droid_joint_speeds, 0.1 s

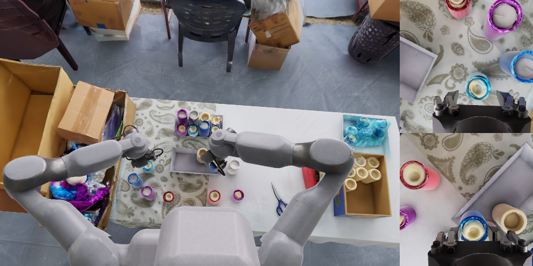R joints 41 54 -93 109 16 -27 -60, 388 -98 123, 0 1 -100, 74 67 1, 48. L joints -33 -38 91 -108 14 -7 62, 391 220 88, 0 -1 -100, -41 91 -1, 70. Camera 70 -21 1326, 36 0 -93, 2 -100 1

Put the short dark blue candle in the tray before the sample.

[-0.12, 0.05, -0.07, -0.06, -0.04, 0.01, 0.14, 0.69, 0.14, -0.02, 0.03, 0.08, 0.14, 0.02, -0.14, 0.21]
